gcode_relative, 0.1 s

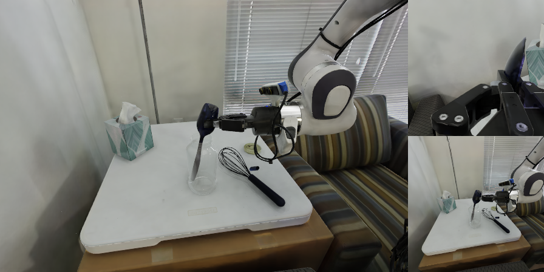R 656 164 206, 68 73 -3, 70 -66 -28, 9. Camera 315 476 434, 66 -57 -50, -66 -75 -2

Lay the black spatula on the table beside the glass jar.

G91 G1 X-3.3 Y-2.1 Z19.3 A0.0 B0.0 C0.0 S0.0
